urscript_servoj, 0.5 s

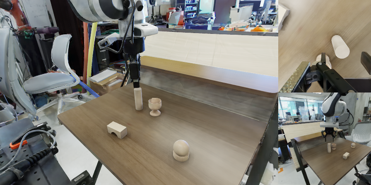R joints 8 40 -2 -97 1 138 49, 674 70 119, 0 0 -100, 70 71 0, 65. Camera 309 -370 355, 58 69 -44, 74 -67 -7
servoj([0.1364, 0.6945, -0.0402, -1.6940, 0.0229, 2.4031, 0.8632])
rq_move(67)

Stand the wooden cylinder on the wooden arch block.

servoj([0.1329, 0.7366, -0.0372, -1.6873, 0.0253, 2.4376, 0.8602])
rq_move(68)
